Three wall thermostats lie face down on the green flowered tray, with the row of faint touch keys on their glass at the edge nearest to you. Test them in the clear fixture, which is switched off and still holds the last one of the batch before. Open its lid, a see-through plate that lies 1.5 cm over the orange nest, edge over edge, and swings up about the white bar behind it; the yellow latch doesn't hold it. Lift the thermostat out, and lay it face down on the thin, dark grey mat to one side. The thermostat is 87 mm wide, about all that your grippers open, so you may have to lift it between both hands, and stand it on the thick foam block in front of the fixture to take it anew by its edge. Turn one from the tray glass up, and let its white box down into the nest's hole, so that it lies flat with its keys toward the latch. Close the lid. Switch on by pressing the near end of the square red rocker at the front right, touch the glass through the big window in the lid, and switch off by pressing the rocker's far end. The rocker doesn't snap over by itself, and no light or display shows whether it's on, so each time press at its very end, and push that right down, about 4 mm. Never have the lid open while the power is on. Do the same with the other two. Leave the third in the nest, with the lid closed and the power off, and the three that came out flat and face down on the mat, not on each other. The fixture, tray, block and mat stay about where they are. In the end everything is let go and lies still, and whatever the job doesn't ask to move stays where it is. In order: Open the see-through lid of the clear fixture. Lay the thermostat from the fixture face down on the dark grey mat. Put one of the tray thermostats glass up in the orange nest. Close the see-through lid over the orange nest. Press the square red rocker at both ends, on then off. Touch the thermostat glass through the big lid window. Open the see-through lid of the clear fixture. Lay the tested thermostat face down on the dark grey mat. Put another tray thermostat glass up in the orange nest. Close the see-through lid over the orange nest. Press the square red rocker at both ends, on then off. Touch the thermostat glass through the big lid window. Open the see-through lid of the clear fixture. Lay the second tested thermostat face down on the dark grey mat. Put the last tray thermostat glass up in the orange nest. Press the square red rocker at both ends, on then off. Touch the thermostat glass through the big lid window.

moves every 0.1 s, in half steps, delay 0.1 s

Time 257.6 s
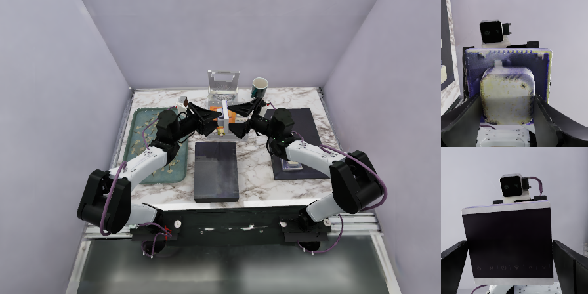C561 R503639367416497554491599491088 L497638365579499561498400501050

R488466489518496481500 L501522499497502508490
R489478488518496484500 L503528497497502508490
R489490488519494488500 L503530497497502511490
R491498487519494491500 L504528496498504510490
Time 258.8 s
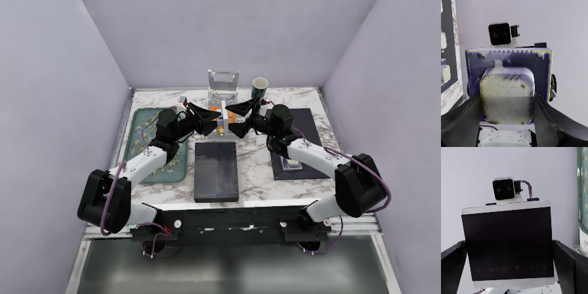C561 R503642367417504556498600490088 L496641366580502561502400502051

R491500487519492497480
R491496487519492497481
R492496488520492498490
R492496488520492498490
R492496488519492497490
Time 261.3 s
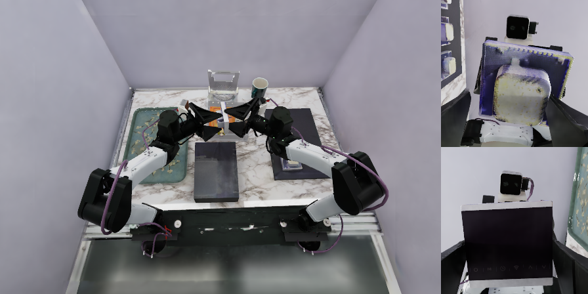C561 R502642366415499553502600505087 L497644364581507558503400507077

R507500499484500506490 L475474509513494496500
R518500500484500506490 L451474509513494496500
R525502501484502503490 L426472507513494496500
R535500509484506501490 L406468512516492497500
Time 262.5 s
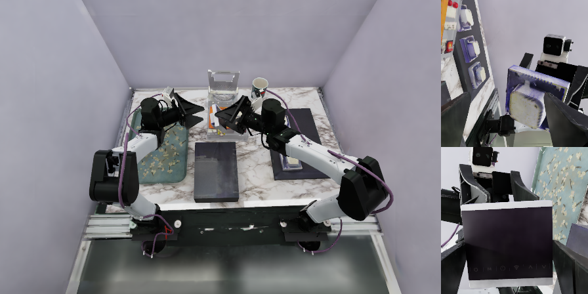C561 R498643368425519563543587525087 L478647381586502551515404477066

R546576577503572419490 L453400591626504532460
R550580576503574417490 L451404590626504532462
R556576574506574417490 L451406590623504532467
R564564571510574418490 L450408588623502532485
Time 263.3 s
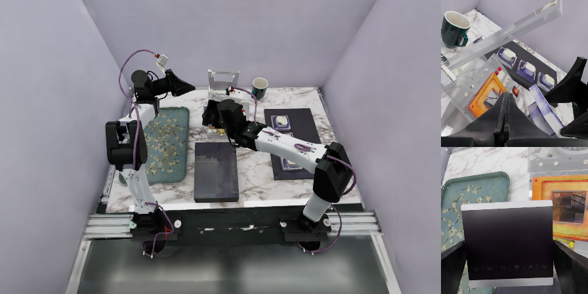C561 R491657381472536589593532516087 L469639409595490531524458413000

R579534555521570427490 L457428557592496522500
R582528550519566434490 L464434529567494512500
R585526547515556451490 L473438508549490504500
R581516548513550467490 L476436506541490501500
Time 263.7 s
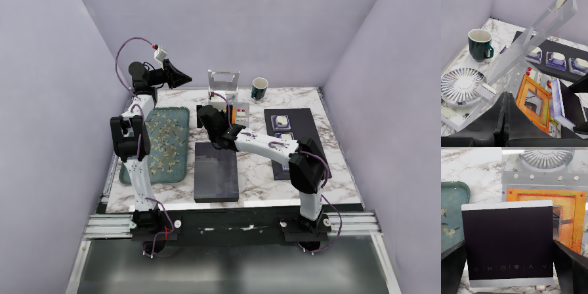C561 R491664387496532595600501504087 L466637415597492524523482404000

R577512547511544482490 L475436509540488499500
R570510545510540491490 L475438511536488498500
R568514546507538496490 L477444510533488497500
R572520551506536497490 L484456509524490497500
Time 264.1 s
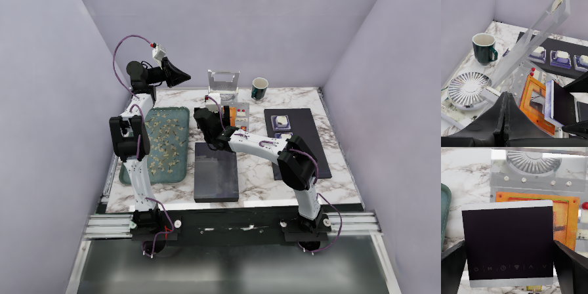C561 R491668390500529596600494502087 L464633415596490525524492403000

R576516545504536499490 L493474507516492497500
R573508536503536497490 L500484503507494496500
R569500526501534499490 L503488500
R564500520501532499490 L504492499
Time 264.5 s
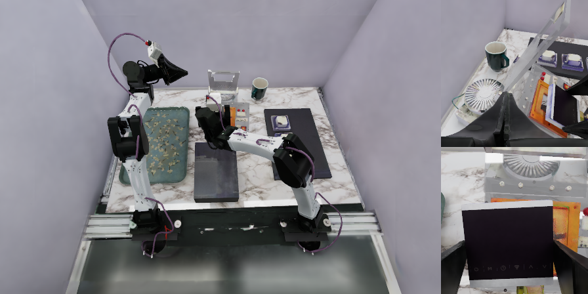C561 R492670393502527596600494500087 L463630417595487528528498404000

R564500520501532499490 L503496497
R563500519501532499490 L502498496
R561502517501532499490 L500498494
R556504511500530497490 L502498496
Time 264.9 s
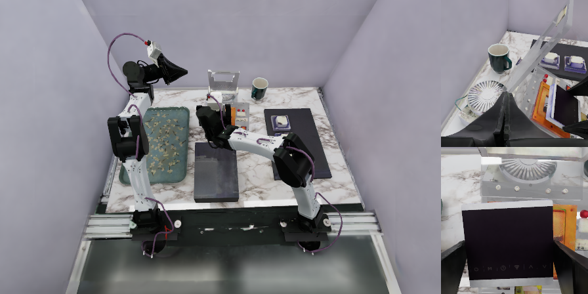C561 R495669396505526596600495496087 L463630417595486528528499404000

R544508501499524496490 L500498494
R529510493497516494490 L500498494
R516508491499510496490 L500500494
R507506493499504496490 L502496496
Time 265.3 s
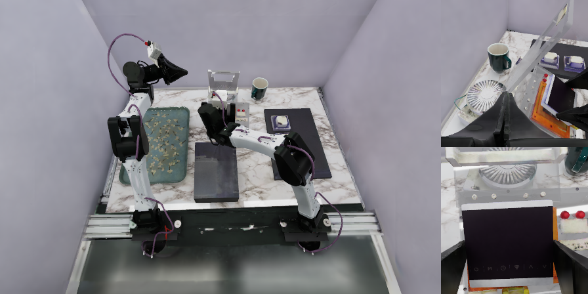C561 R500669396515527595599494486087 L463631417595487529529497404000

R500502494 L502492496
R496502496 L502492496
R496502496 L500494497
R494502497
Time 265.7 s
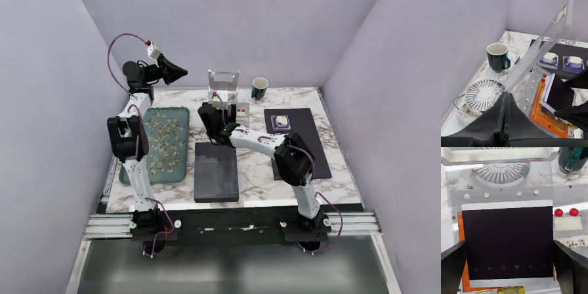C561 R501669396517526595599493485087 L463630417595487529529497404000

R494502497
R496502498
hold
R497508500
R497514500
R497520500499498499490
R497524500
R496528498499498496490
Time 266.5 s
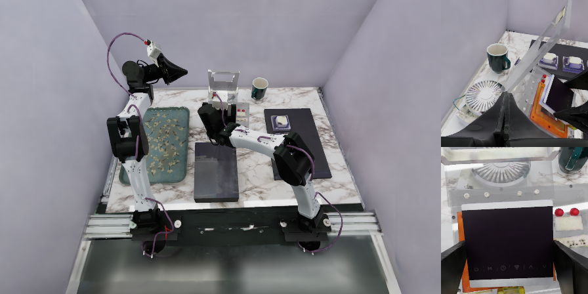C561 R501670396517527595599493485087 L463630417595487529529497404000

R497530497
R497530497499498496490
R499530496497498494490
R497522497
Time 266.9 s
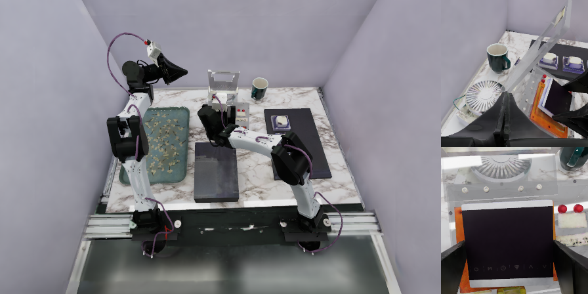C561 R501673397517527595598491485087 L463630417595487529529497404000

R497516497
R499512496
R499510496
R499508496
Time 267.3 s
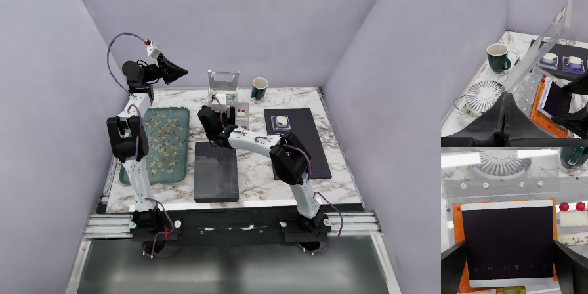C561 R501674397517527595598491485087 L463630417595487529529497404000

R499510496
R500508497
R500508497
hold
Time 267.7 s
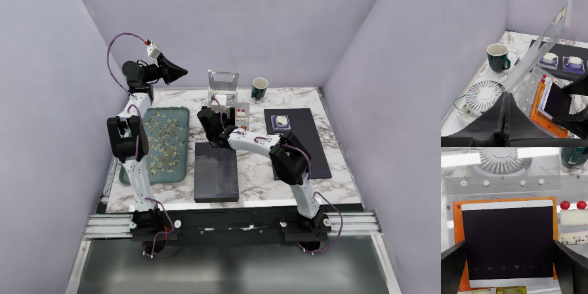C561 R501675396517527595598490486087 L463630417595487529529497404000

hold
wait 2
R496504496
R492506491
R488510489
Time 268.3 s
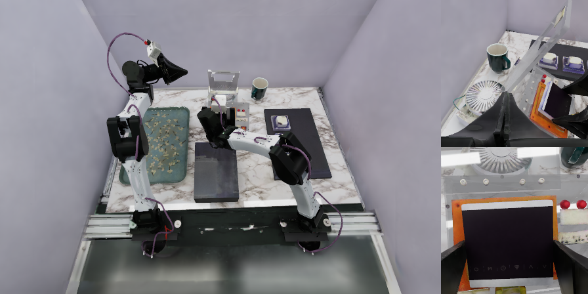C561 R500676396516527595598490486087 L463630417595487529528497404000

R487512485
R487514485
R483516481
R481518479
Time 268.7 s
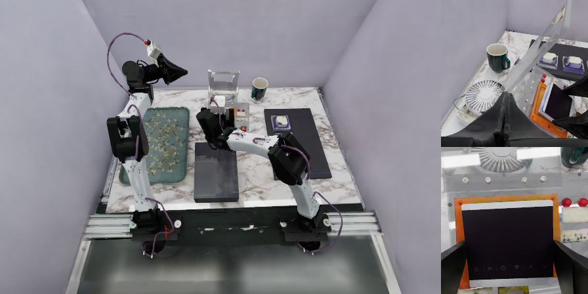C561 R500676395518526595598490484087 L463630416595487528528497404000

R479522476496496501490
R483524481491494505490
R484526485487490509490
R488526489482488510490
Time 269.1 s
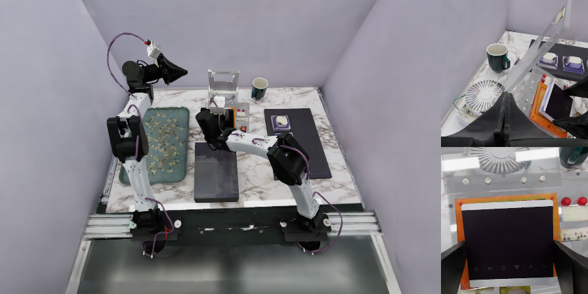C561 R500675395519525595598492483087 L463630416595487528528497404000

R489528491477484513490
R493530495475484514490
R494528497474482513490
R496528498475482511490
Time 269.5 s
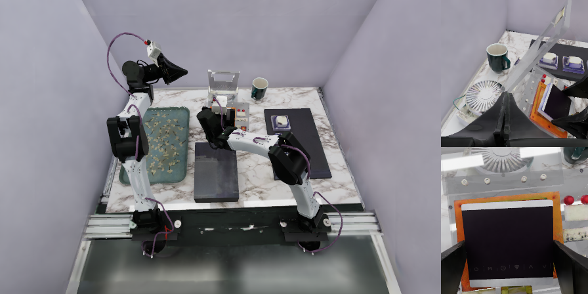C561 R500676396516528595599496484087 L463629416595487528528497404000

R493528498475482511490
R493528498478484509490
R496528501478484509490
R498528504478486509490
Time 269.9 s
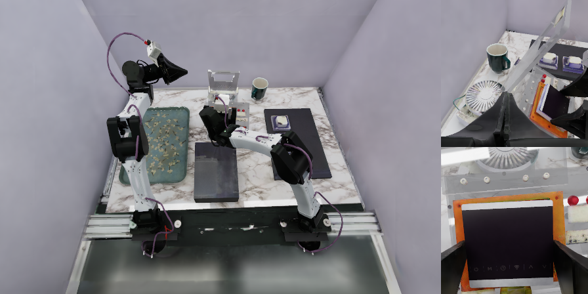C561 R500677397513532594599499487087 L463629416595487528528497404000

R498528504480486507490
R496524501481488506490
R494520497484490503490
R496520496484490503490
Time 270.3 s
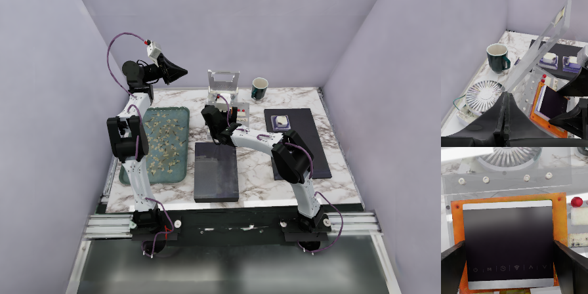C561 R500678398510534593599500489087 L463629416595487528528497404000

R496520496484490503490
R496520496484490503490
R496520496484490503490
R496520496484490503490
R496520496484490503490
R497516497489490502490
R499512499492490500490
R500510500494490497490
R503506500496490496490
R503508503496490496490
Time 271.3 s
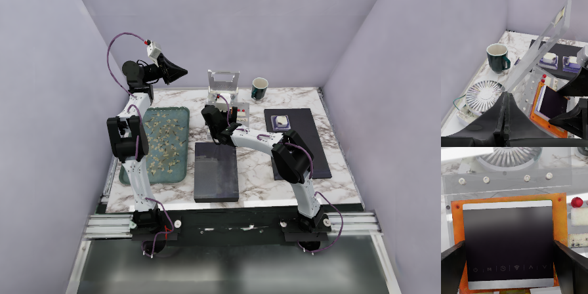C561 R500678398510534594599500490087 L463629416595487528528497404000

R503510503497490497490
R501514504496492498490
R503518506496492498490
R501518504494494500490
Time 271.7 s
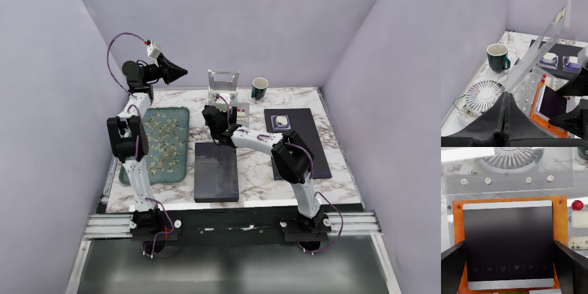C561 R500678398509532594600499491087 L463629416595487528528497404000

R501518504494494500490
R501518504494494500490
R501518504494494500490
R501518504494494500490
R503518506494494500490
R501518504494494500490
R501518504494494500490
R504518504493496498514
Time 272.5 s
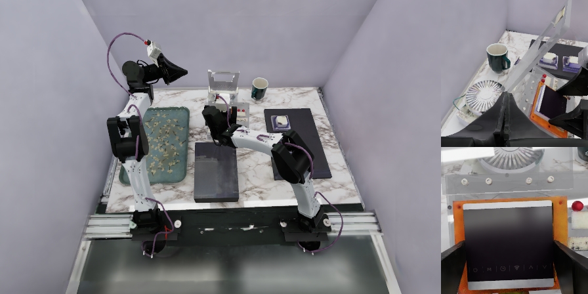C561 R500678398509532594600498491087 L463630417595487528528497404000

R507518505493496498500
R510518505494498497500
R512516505494500497500
R515516505496502496500
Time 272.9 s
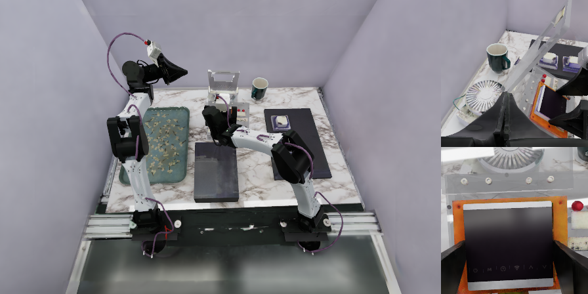C561 R501678398509532594600497491088 L463630417595487528528497404000

R518514505496504496500
R521512505496504496500
R524512505496506493500
R524512505496506493500
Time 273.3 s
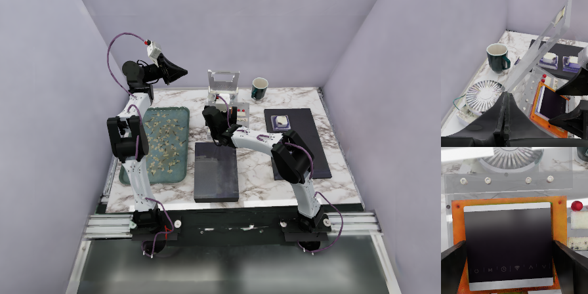C561 R501678398509532594600497491088 L463630417595487528528497404000

R522512504496506493500
R524514505496506493500
R522514504497506494500
R521514505496506496500
R520514504496504496500
R517514504496504496500
R514512501496502496500
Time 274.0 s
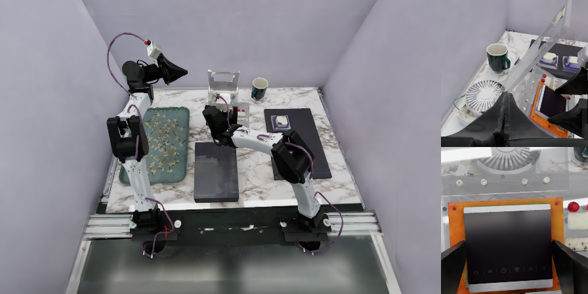C561 R501678399510532594599497490088 L463630417595487528528497404000

R514512501496502496500
R514512501496502496500
R513512502496502496500
R511512501496502496500
R511512501496502496500
R511512501496502496500
R511512501496502496500
R511510501
R510510499497502494500
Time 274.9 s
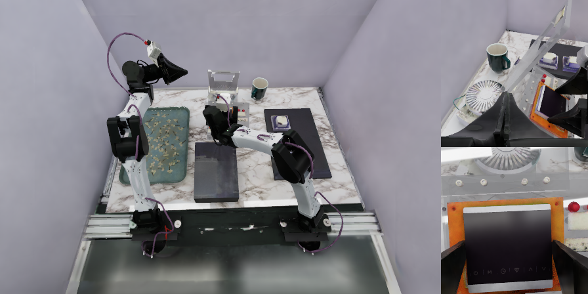C561 R501678399510532594600497490088 L463630417595487528528497404000

R510510499497502494500
R504500499499500499500
R499492499501500501500
R497482497
R499472496504500504500
R495476480500496506500
R493478466494494505500
R488482451491490505500
R485480441487488504500
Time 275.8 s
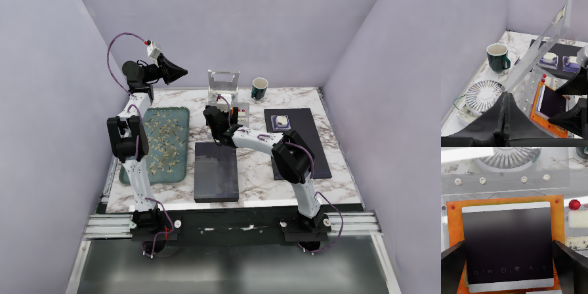C561 R502679398509533594600500490088 L463630417595487528528497404000

R484472431484486501500 L528498510
R483462427483486499500 L554496521
R481460428483488496500 L564494526
R481442428482490498500 L585498531
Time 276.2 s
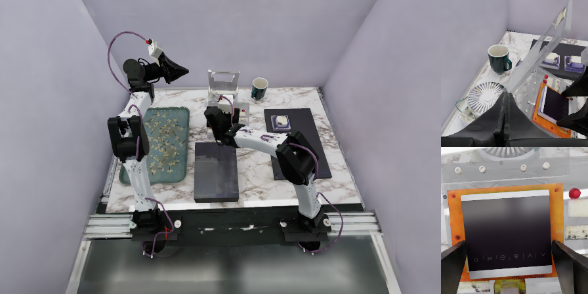C561 R502679394506539592600502493088 L467628418596487526527501404000

R481426431480490499500 L586504536493498498500
R479412435480490499500 L580508538492494497500
R509418438480490502500 L575510532492492497500
R537430442480490505500 L571512522490492498500
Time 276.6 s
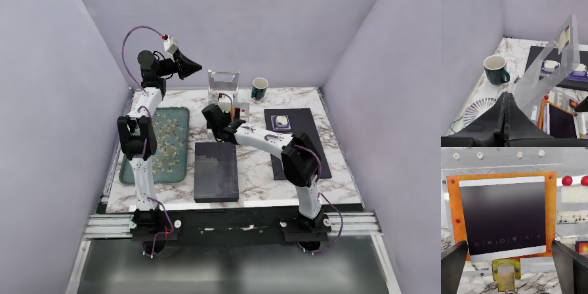C561 R504676389510550586600494492088 L481627421596487524525502403000

R538436455485490513500 L560510516492492500500
R540438470490490522500 L543510497493492501500
R534442475493488528500 L525514480494492503500
R531452475493484528500 L513518464494492503500
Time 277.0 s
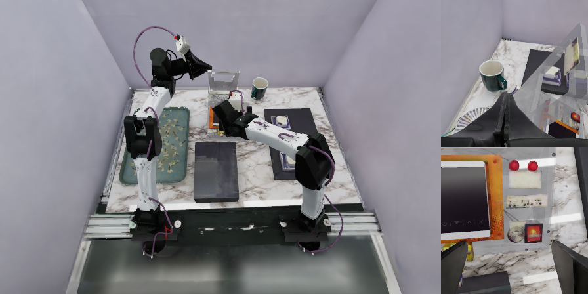C561 R521675385516560579599488490088 L489631422596488526526499403000

R501448480499482528500 L506498462497494503500
R498444486501482528500 L504472448504494504500
R499446487501480528500 L505462437510494508500
R515452484497480527500 L504476424505494512500
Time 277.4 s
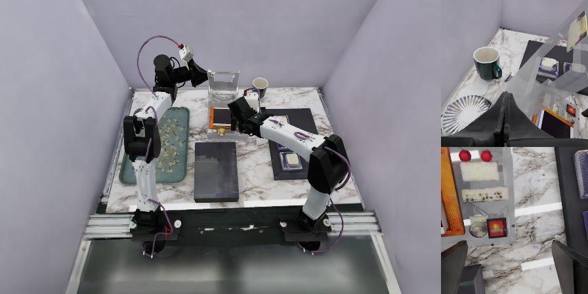C561 R532676382515566573599489490088 L488636418595492530530495405000

R500446492501482526500 L506478435504496510500
R500444494503482527500 L509496435501496516500
R499448493501478526500 L509518433495494521500
R499454490500478524500 L506532435490494522500
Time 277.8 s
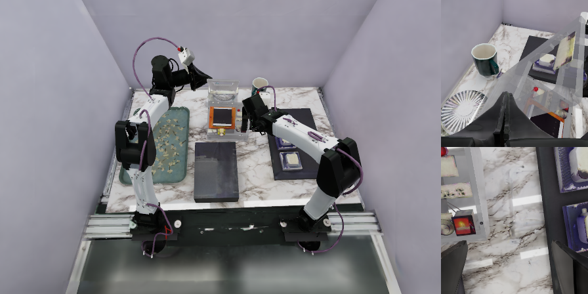C561 R543677381514572568599490490088 L488636410594497533533498406000

R483448496507480523500 L507542427489492529500
R455444500513480523500 L505552425488490532500
R435446502516480523500 L503548438490492528500
R433446504517480522460 L502560442489492529500
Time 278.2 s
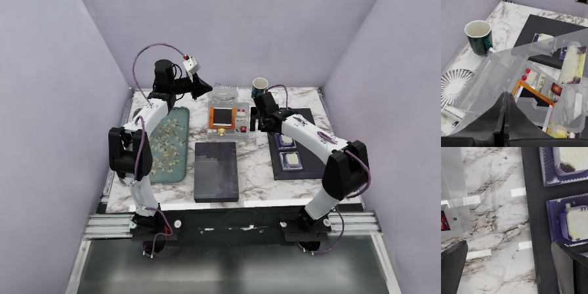C561 R549677380513575564599491490088 L489642402592512537537498407000

R435446505517482522460 L498570448488490532500
R436444507519482521460 L497562455489490526500
R443446508517486519460 L498566456487490528500
R453456510516488515460 L498568462487490530500
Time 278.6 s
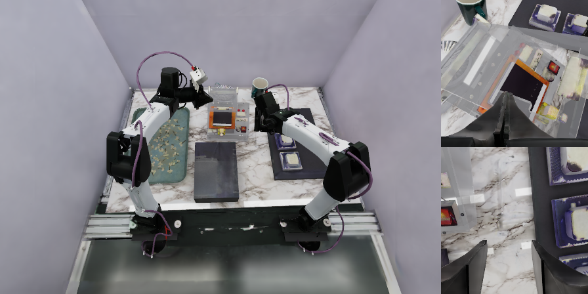C561 R546674379507574567600496494031 L489653398588526540542497409000

R468472512512494511470 L496550466490492525500
R484484515508498506492 L497560470489492526500
R495492512 L497566479489492529500
R500494508 L495570486489492526500
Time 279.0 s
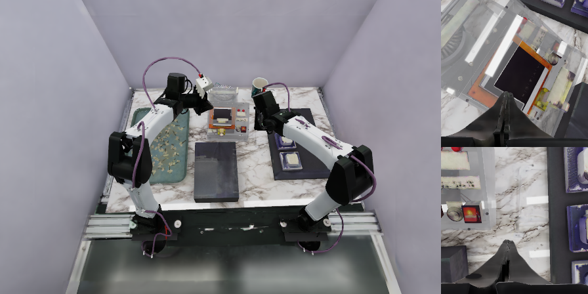C561 R542671380501571570600501498000 L489661396582539543547498412000

R500496506 L498572491487494525500
R474502513 L497568497489494518500
R446510521 L497562500489496515500
R423522529 L500546500491498511500
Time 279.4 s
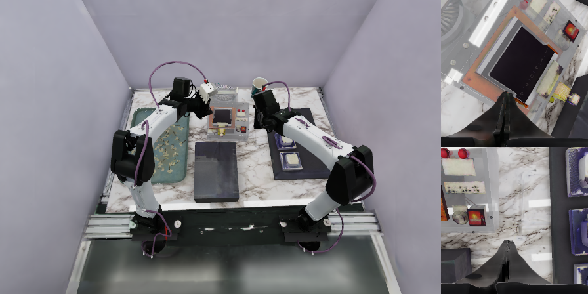C561 R538668382499569572600502499000 L488671396575549543550499414000

R441536518493504495500 L503528497495500507500
R460552512492508494500 L514514498494498508500
R477556510492510494500 L525498501494496511500
R491558508495512494500 L545478502491490517500
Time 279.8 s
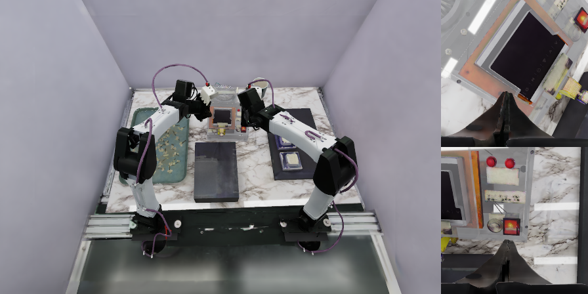C561 R527672385497570572600503502000 L488674397572554544552499415000

R500562506496510496500 L552464498486488518500
R506554500496508496500 L543466491486488515500
R509562498496508496500 L533476486484486512500
R512572495495508494500 L523494484479482513500
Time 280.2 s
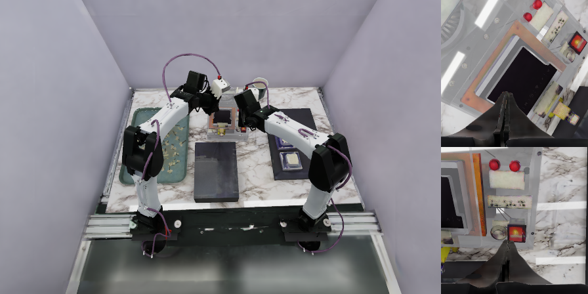C561 R525675387497569572600503501000 L497666399567559546554503416000

R513574491493508493500 L516504488481484512500
R513566491493508493500 L512518486485490508500
R513550491495508494500 L504528483489494502500
R512540492495508494500 L499530487492496500500
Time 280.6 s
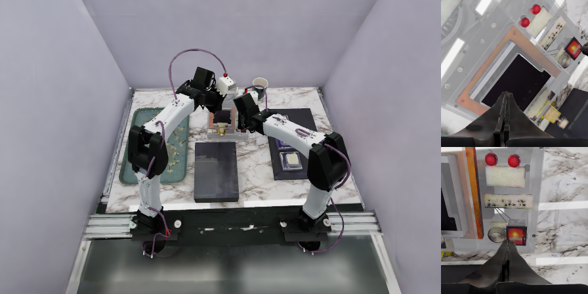C561 R525679387497569572600503501000 L499666399561564546558503419000

R513540491495508494500 L501528489492496500500
R515540489493508493500 L502526490494498497500
R515540489493506493500 L503522494
R515538489493506493500 L506528495
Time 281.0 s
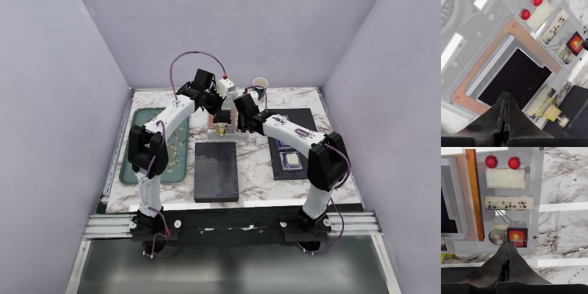C561 R526680387499569572600503499000 L498670398560566545559501419000

R510530491495504494500 L506526495
R504514496 L506518497
L506514497
R500496500 L506508497
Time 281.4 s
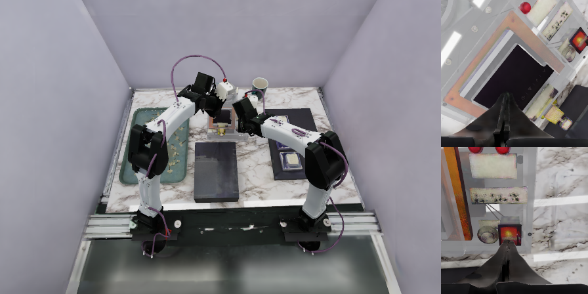C561 R527684386502571571600500497000 L498673397560567545559501419000

R501496501 L506506497
R501496501 L506506495
L506508495
L505506493
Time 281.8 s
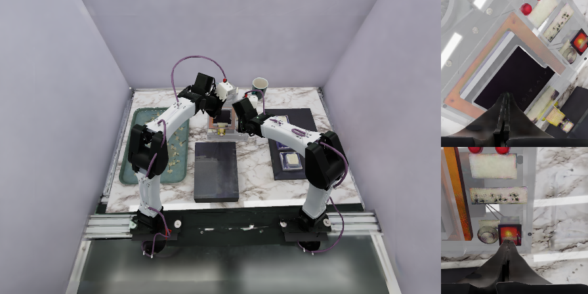C561 R527684386502571571600500497000 L498674398560566545559501420000

L504498496
L506494497
L506490497
L503492497
